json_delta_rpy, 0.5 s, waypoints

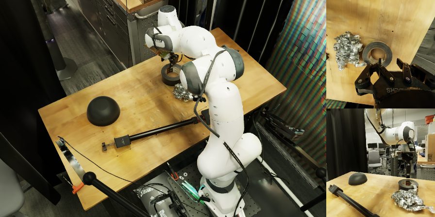R 654 -99 84, -1 0 -100, 96 29 -1, 57. Camera -265 427 1210, 49 -27 -83, -47 -88 0

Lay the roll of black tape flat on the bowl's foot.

{"arm": {"position": {"x": 6.0, "y": 2.3, "z": -57.6}, "rotation": {"roll": 0.2, "pitch": -0.2, "yaw": 0.1}}}
